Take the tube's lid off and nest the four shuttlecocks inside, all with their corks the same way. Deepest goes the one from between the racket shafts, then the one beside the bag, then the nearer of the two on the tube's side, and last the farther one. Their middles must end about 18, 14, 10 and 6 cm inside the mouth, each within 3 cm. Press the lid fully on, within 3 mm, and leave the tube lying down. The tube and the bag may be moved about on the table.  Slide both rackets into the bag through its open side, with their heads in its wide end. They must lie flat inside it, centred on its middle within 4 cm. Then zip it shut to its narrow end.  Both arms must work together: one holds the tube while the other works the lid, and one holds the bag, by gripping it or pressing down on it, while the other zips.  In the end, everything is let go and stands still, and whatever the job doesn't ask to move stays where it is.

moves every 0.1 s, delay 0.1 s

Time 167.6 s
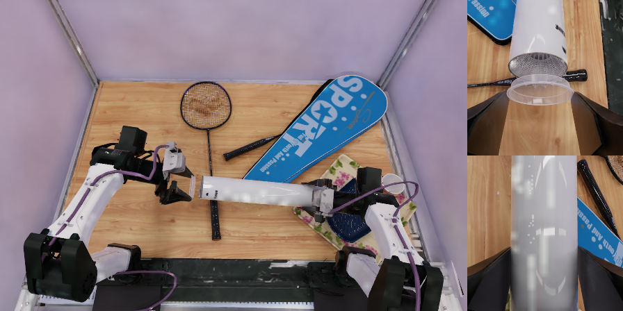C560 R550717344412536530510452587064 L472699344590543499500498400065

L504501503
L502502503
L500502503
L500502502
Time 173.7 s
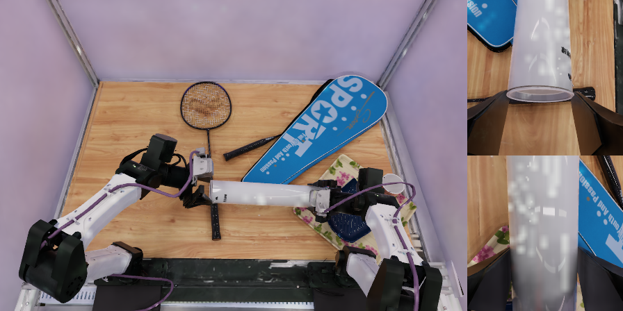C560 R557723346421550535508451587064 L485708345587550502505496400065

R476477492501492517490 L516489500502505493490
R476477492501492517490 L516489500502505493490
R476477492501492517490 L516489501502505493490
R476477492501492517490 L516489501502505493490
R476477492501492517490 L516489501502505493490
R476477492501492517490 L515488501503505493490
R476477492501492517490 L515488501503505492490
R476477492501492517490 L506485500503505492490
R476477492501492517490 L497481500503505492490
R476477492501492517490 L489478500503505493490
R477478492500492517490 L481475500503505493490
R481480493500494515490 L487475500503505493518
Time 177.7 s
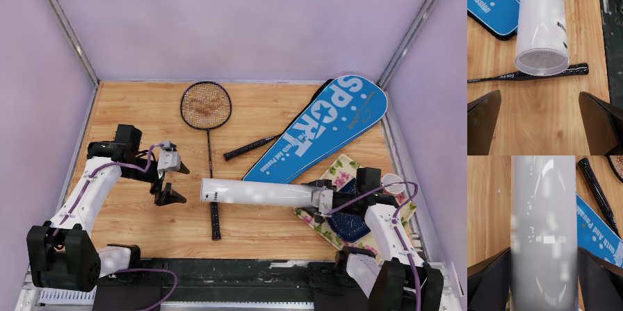C560 R550718344412537530509452587064 L468699345590544499499499400082

hold
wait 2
L495488506500496501500
L490475511500491501500
L485462517500487502500
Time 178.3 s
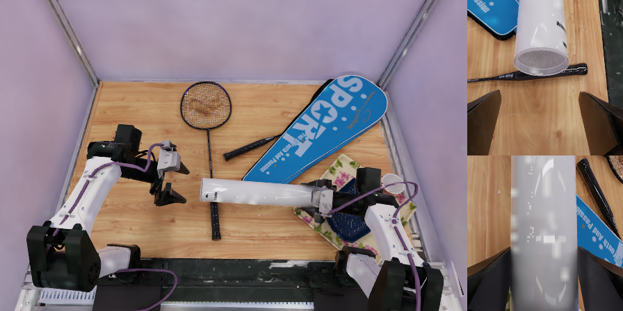C560 R550717344412537530509452587064 L468697345590544499500498400082

L487469513500488502500
L486469511499488503500
L485470509498487503500
L481463514498484504500
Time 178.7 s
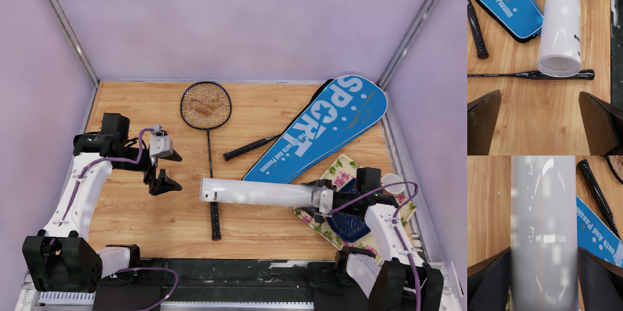C560 R550717344412536530510452587064 L465687350590543510511499401082

L484472512499487505500
R485498502497504501490 L484477512498486505500
R471495504495508502490 L482481513497484505500
R459493508493512501490 L479477518498481505500
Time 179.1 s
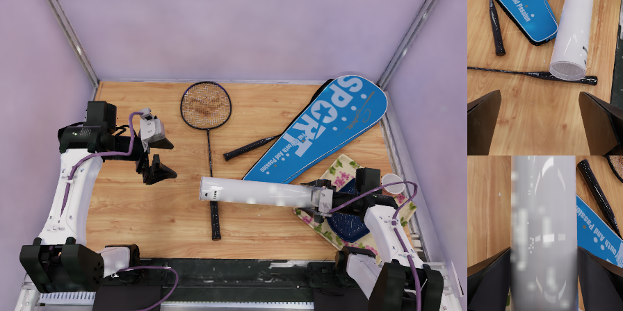C560 R548718343411536528510454588064 L461677354588543520523498403082

R475491517495515500490 L482482515499484505500
R479491529494521500490 L483485517500484505492
R479493532493525499490 L482488519501483505492
R469493531494526499490 L479484525503480505494
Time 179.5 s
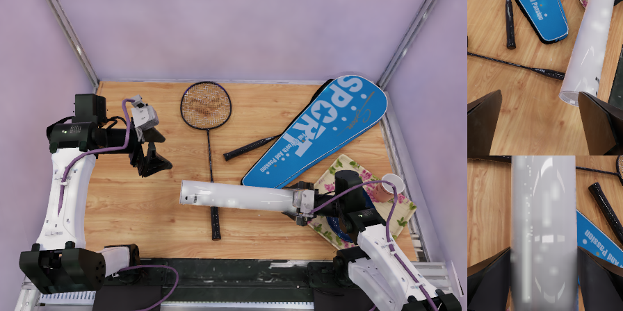C560 R535716340411536527511460591064 L458671357585545529535494407078

R477491528498522499490 L482485522505483505500
R480486535500526500490 L482485523505483504494
R477480539502528501490 L481485524505481504494
R465473539503527503490 L478483528506479504495
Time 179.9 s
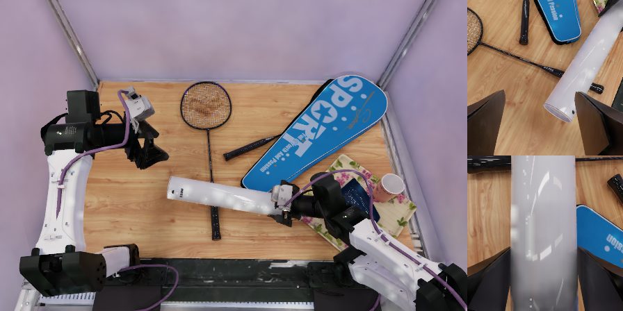C560 R525721339417547530520475595064 L454669362579546540548492413069

R470467537507522505490 L481485524506482504500
R470463542508525506490 L480483525507482504493
R466462541508525507490 L479483527507480504494
R456462539506526507490 L477481530507478504495
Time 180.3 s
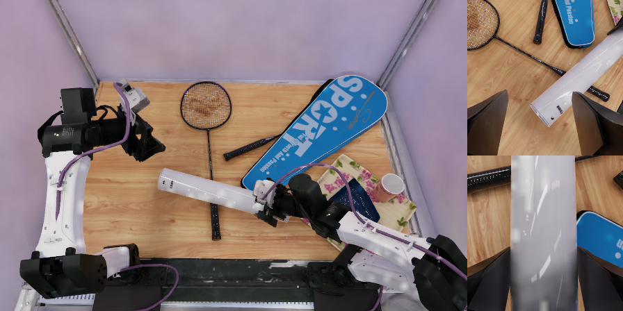C560 R517721340421551535528479594064 L451667366574547548558491419065

R464464534507521508490 L480483526508482505500
R466465535507522509490 L479481526508481504493
R464465535507523509490 L478480527508480504493
R453466534505523509490 L476479530508477504495
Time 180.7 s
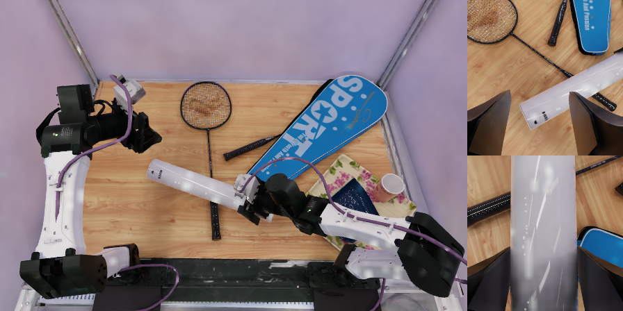C560 R506720342426554540537483591064 L448665370567548557568491428058

R460466530507519509490 L479480526508481504500
R462467530507519510490 L478479527508480504494
R462468530506521510490 L478479528508480504494
R452470529505521510490 L477478532508478504495
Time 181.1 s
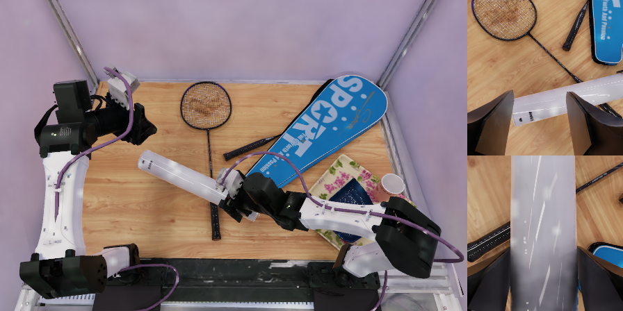C560 R495719344430556544546487588064 L444663375557548566578492438053

R460471525506518509490 L480481528508481504500
R463474523505518508490 L479481528508481503493
R464477524504519508490 L480479528508480503493
R455478524503519508490 L478476531508478503495
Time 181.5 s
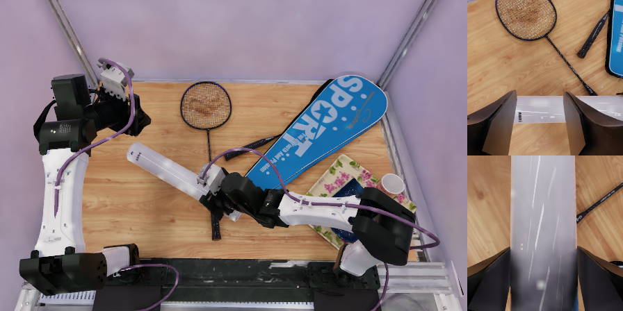C560 R482718345433556548554492584064 L439661380545549575587493452044

R464479522504516507490 L482477527509482503500
R466481519504516507490 L485481521509486503500
R465482519503517507490 L488483515508490503500
R454482519503517507490 L491484513508492503500
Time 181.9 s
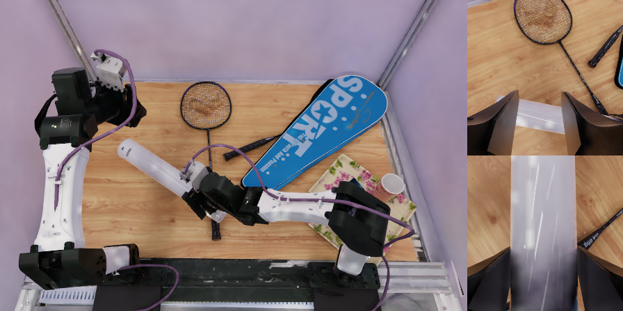C560 R472719345435558549558497581064 L437660384537549579592494461044

R464482518505515507490 L492484512508494503500
R465484517504515507490 L493484512508494504500
R466486518504515507490 L494485511508495503500
R455485519503516507490 L495487509507496503500
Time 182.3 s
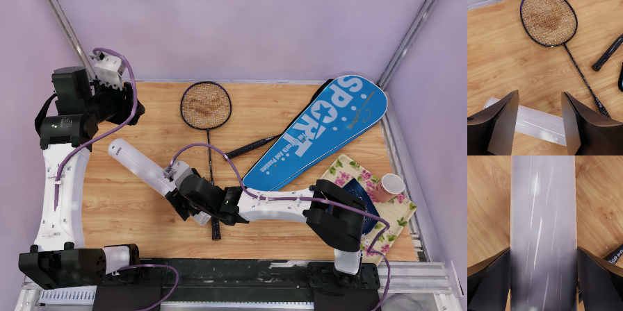C560 R461721344437560549563502578064 L436658385534548581593496464044

R464484518505514507490 L496492506505498502500
R465486515505514506490 L498496502
R465487515504514506490
R455487517504515507490
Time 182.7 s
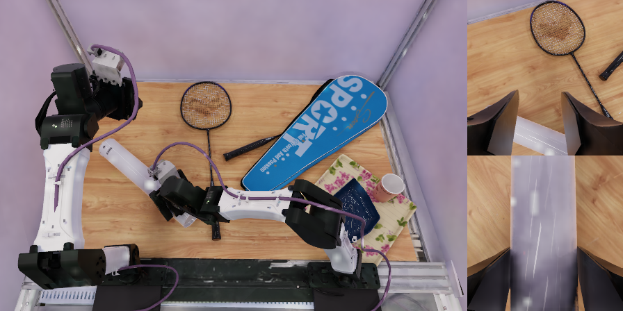C560 R448723344438561549567508574064 L435656388530544585594499467044

R465486517505514507490 L501501498
R467488515505514506490 L501501497
R467489514504514505490 L501501497
R456487516504515507490 L501501497
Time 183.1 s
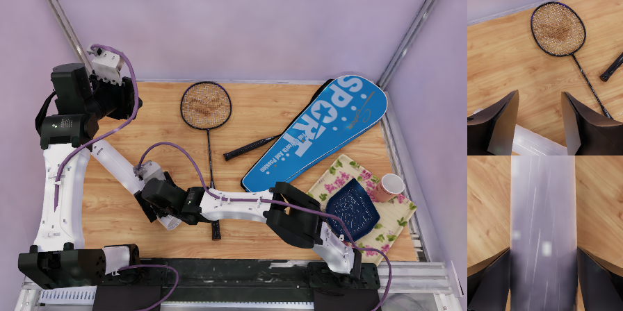C560 R439726343439562548569513571064 L435656388530544585594500467044

R460498515503514506490 L501501498
R472508514503513503490 L501501498
R484512515504513501490 L501502498
R492511517505512500490 L501502498
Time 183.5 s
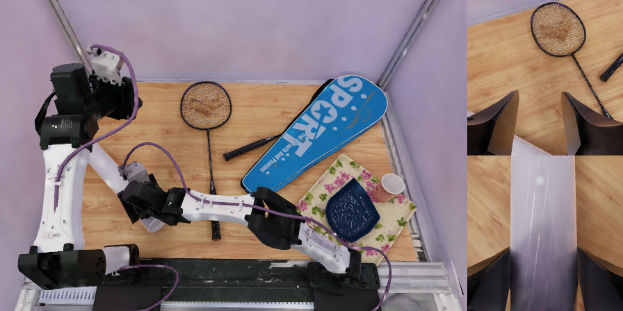C560 R426732343440564548572519567064 L435655387530544585594500467043

R496505517506511501490 L501502498
R501506516507509500490 L501502499
R502508516507509499490 L501503499
R502510516507509499490 L500503499
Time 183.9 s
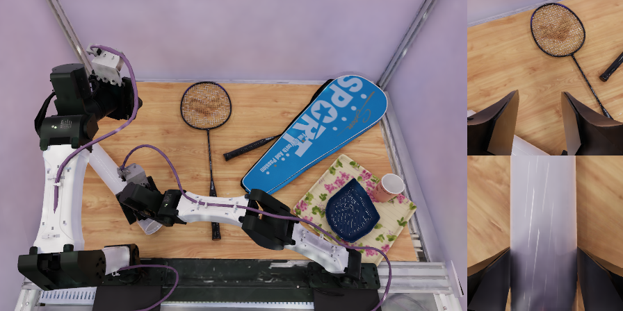C560 R424733343440564548573520565064 L435655387531543585594500466043

R502510516507509499490 L500503499
R503510516507509499490 L500503500
R504510516507508499490 L500502500
R504511516507508499490 L500502500
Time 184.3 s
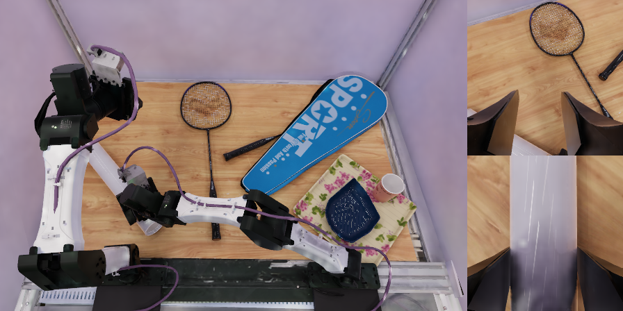C560 R424735343440564548573521565064 L435655387531544584594500466043

R504513515507508498490
R505512516507508498490
R505510516507508498490
R506508515507508498490
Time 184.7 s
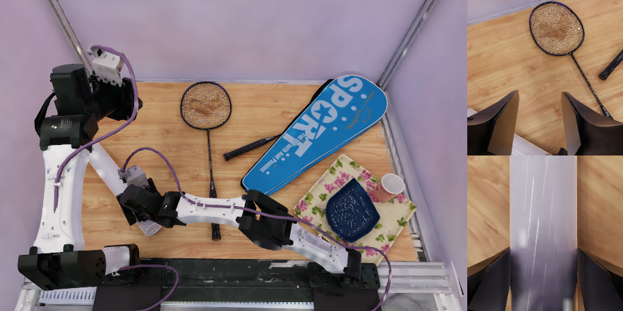C560 R424736343439564548573521565064 L435655387531544584594500466043

R506507515507508498490
R506507515507508498524
R506507515507508498524
R506506515507508498521
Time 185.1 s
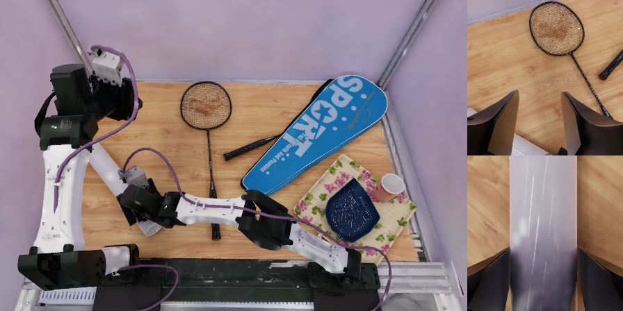C560 R424738343440564548574520564084 L435655387531544584594500466043

R504502514507507499500
R502497512506506500500
R501494510505505501500
R501496506504503500500
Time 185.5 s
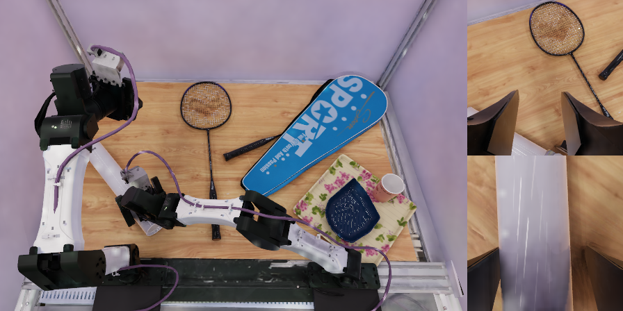C560 R425739346444563554577517561086 L435655387531544584594500466043

R500496503
R500498501
hold
hold
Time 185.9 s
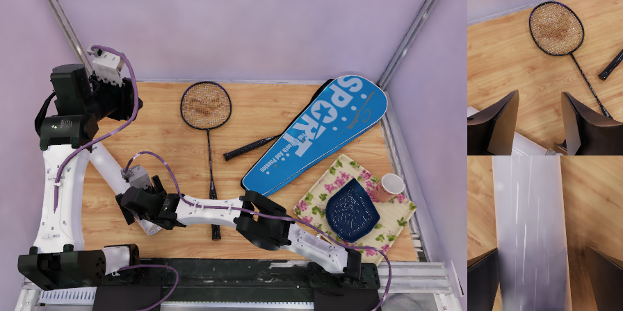C560 R425739347445561557578516560086 L435655387531544584594500466043

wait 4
R503488494
R505477488
R513464485
R520452483
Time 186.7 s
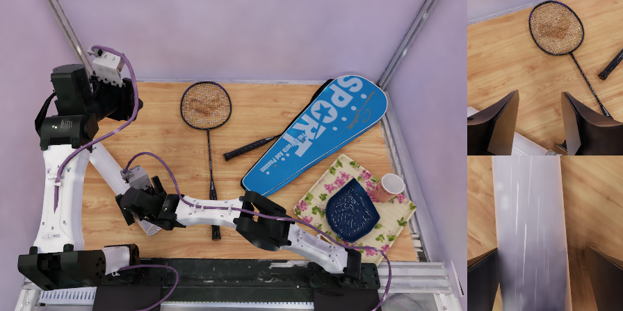C560 R425739346445562556578515560086 L435656387531544584594499466043

R524438484499501502500
R516437491500502505500
R523443501500504505493
R533459507499505502493
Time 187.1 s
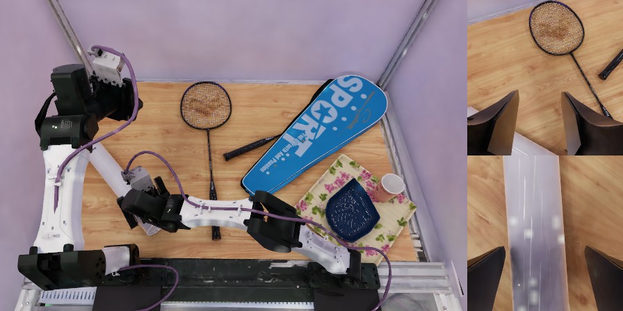C560 R430729342445562556578514561085 L435656387531544584594499466043

R546472510497506499494
R535475509498505500500
R536470516498506502492
R538468521498507503493
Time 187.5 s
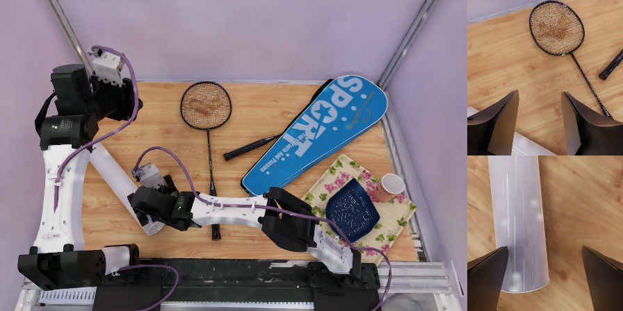C560 R440725342449565557580511559078 L435656387531544584594500466043

R546470522497508502495
R536471518498507503500
R535471517498506504492
R537474514497505503492
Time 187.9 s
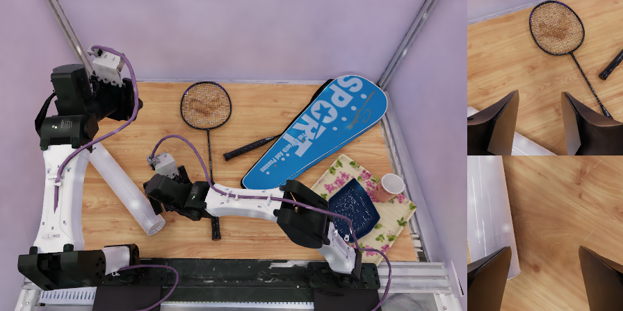C560 R451720348453565560584511553071 L435656387531544584594500466043

R545477515497506501494
R535476514497505503500
R536475514497505503493
R538477512497504502493
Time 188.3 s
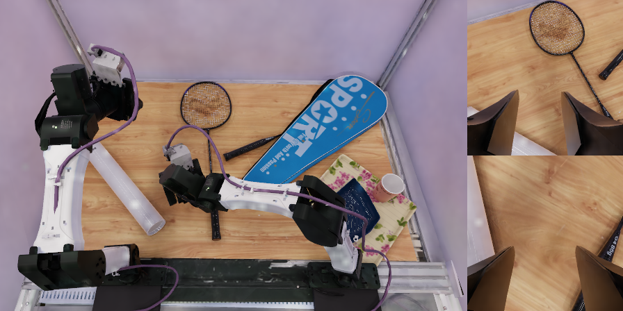C560 R460718353458566562587510549065 L435656387531544584594500466043

R546480513496505501494
R538482511496504501500
R538481512497504501492
R539482510497503501493
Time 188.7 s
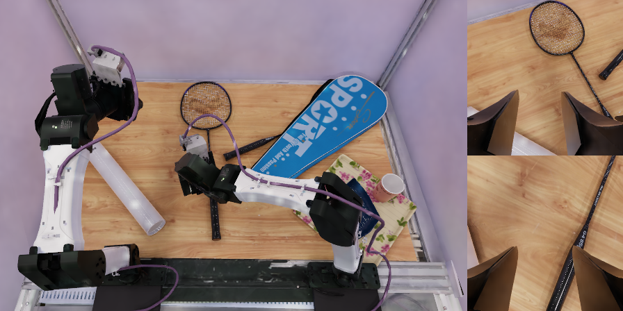C560 R471713359462567564590511543056 L435656387531544584594500466043

R546485511496503499495
R539485509496502500500
R538484510497502500493
R539486509497502500493
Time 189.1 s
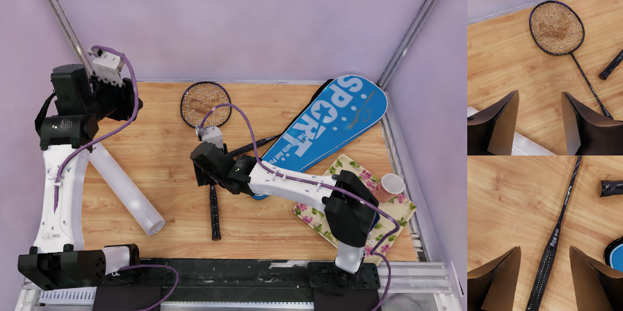C560 R482711363466568564592511538050 L435656387531544584594500466043

R546489510496502499495
R538490508497502499500
R538489509497502500494
R538490508498501500494
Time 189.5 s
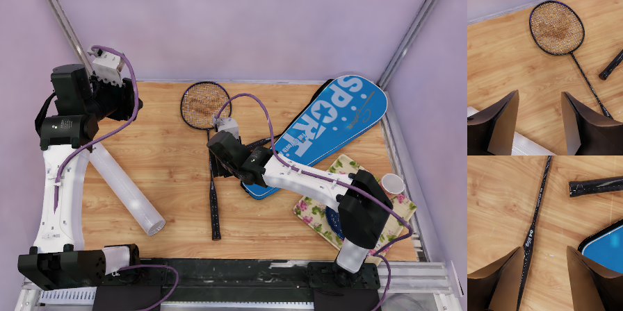C560 R493709369470570565594509532044 L435656387531544584594500466043

R545492511497501499495
R539492509497501500500
R537491510498501500494 L506511494499498500500
R536493508498500500494 L513522488498496500500
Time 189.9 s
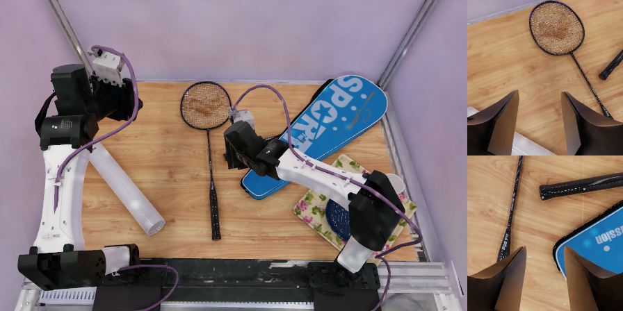C560 R503708373474571566595508529039 L435656387531544584594500466043

R542496510497501500500 L519530482497494500500
R535495508 L512516486500494499500
R535494508498501501495 L509510488502492499500
R534495508498500501495 L508512490502491499500
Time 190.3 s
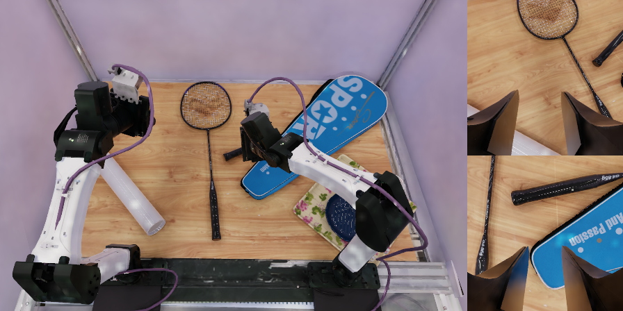C560 R514708380479572566597507524033 L442667381530549582594498467043

R540497511498501500500 L512523486500490500500
R534496509 L511516489500492499500
R533497509499500501500 L508515490501490499500
R532498508499499501500 L508514491502489499500
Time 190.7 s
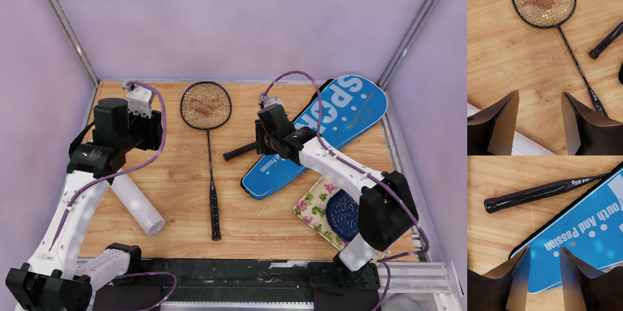C560 R524709384483573566598506520030 L447675376527553581595498470043

R538498513499500502500 L513521486501489499500
R531496511 L510514490501491499500
R529496512501499502492 L508513491502489499500
R526498513502498502492 L509514491502488499500
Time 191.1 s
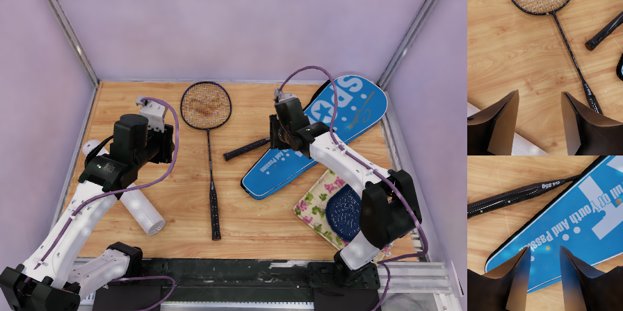C560 R535710389486575565599505515029 L453683371523555580596499473043

R532500518502499502494 L514521486501487499500
R527500515 L510515490501490498500
R528503516501500502500 L508514492502487498500
R526506517500499502500 L508514491502486498500
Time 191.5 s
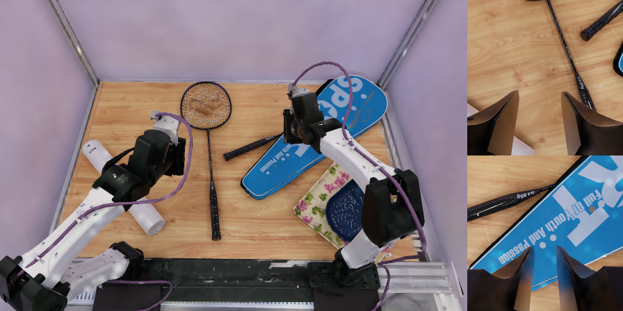C560 R546710395489574567599504512022 L459691365517557580598500479043

R532509521500500502500 L515519486502486498500
R526506518 L511514489501489498500
R525501520502499502493 L509516492501486499500
R524497523503499502493 L510517491501485499500
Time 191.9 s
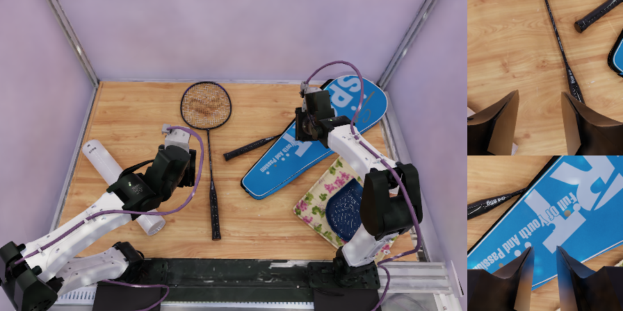C560 R555715399493576565600503508022 L465696360514557581598500483043

R530496529504499502495 L515524486501485500500
R526495525504500502500 L511520488500488500500
R526495525504500502500 L507519489501486501500
R525494525504499502500 L507519489501485501500
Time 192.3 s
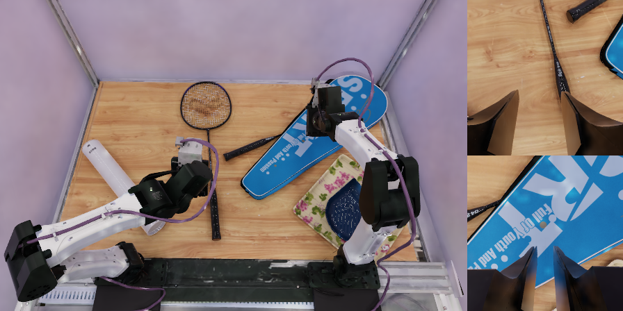C560 R566717405496576565600501505016 L473703355509558581599499490043

R531494530505499503500 L511524484500485502500
R526494524504500503500 L507518487500488502500
R527496523504500502493 L506514489501487501500
R525496524504499502493 L509511490502486500500
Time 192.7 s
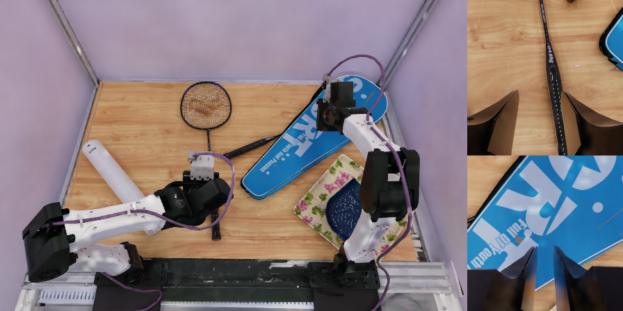C560 R576719411499576565600501501014 L478713349502561579600501497043

R531496529504499502495 L516514486502487500500
R527495524504500502500 L513508490503489500500
R530496523504500502500 L505511496504490499500
R528496523504500502500 L500515501505491499500
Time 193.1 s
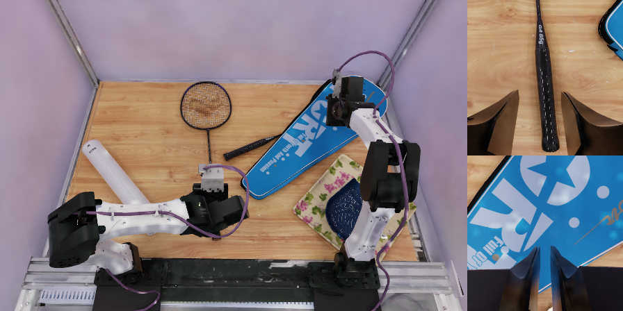C560 R585721417501576565600500498009 L483721344496563577600502503043

R532496528504500502500 L501524502505492500500
R527496522503500502500 L500522502504494501500
R529498520503500502500 L496513502504495502500
R528498520502499502500 L495500505505496501500
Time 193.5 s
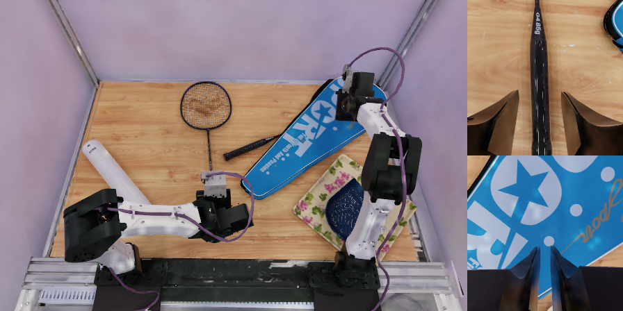C560 R593722424503575566600499496009 L485728343493563577600501508043

R533498525502500502500 L495495505505497501500
R527499518 L494495505504498502500
R528503515500500502490 L493496504504498503500
R527505514500500502490 L493496504503498503500
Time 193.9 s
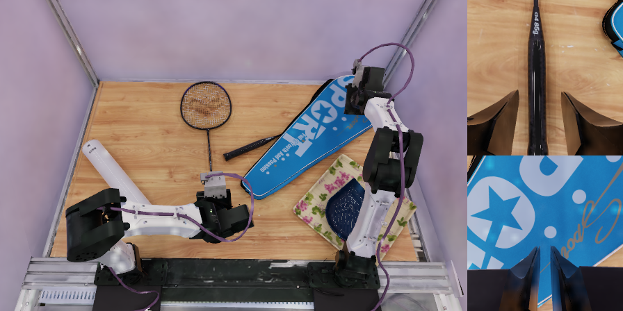C560 R603723431506573568600498492007 L485728343493562578600499509043

R531503521501500502500 L494497503503499503500
R524502514 L494499501501499503500
R516511506 L496500500
R506516500500498503500 L497501499
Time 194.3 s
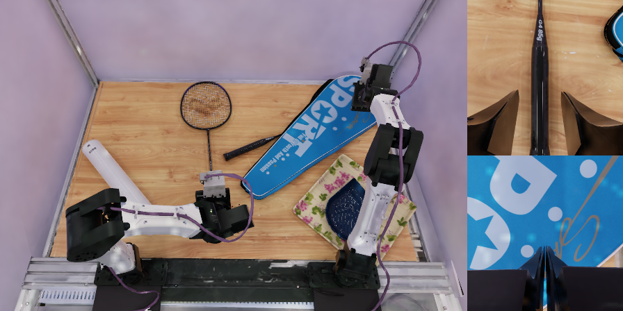C560 R612727436509573567599497489000 L484727344491559580599501511043

R501518502501497503500
R501517502501497503500
R500518501501497503500
R500516500501497503500
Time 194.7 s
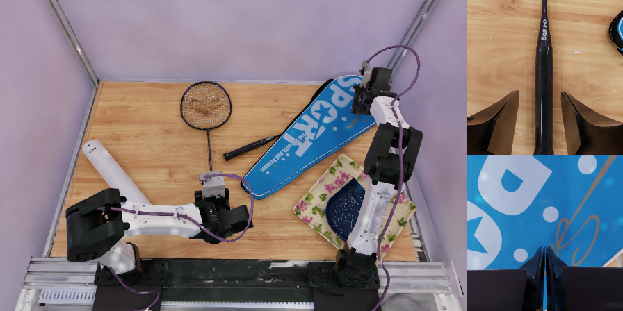C560 R613731437509574567599497490000 L483727344490560580599502511043

R500514500502498503500
R500511500502498503500
R500511500502498503500 L502499500
R500512500501498503500 L502499500
